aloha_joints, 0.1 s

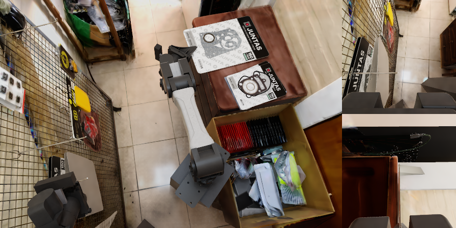R joints -38 193 116 76 47 -90, 337 -672 5, 9 -100 -2, 2 -2 100, 2. L joints -28 94 27 11 5 7, 250 73 133, 45 -34 -82, -59 -81 1, 14. Camera 53 -116 889, 19 -26 -95, -79 -61 1
[-0.488, 1.634, 0.464, 0.193, 0.086, 0.120, 0.19, -0.659, 3.374, 2.019, 1.323, 0.819, -1.567, 0.03]

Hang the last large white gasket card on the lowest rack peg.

[-0.488, 1.634, 0.464, 0.193, 0.086, 0.121, 0.18, -0.658, 3.345, 1.987, 1.326, 0.822, -1.564, 0.00]
